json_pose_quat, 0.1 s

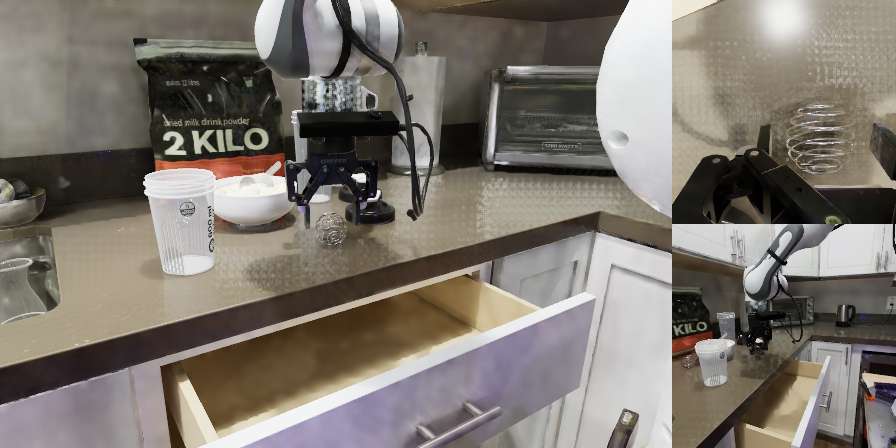R 565 -72 38, -2 0 -100, 34 94 0, 74. Camera -47 286 268, 82 -49 -31, -51 -86 0
{"arm": {"position": [0.565, -0.072, 0.038], "rotation": [0.010, -0.171, -0.985, -0.001], "gripper": 0.074}}

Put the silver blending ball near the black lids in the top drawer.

{"arm": {"position": [0.570, -0.074, 0.025], "rotation": [0.001, -0.167, -0.986, 0.000]}}
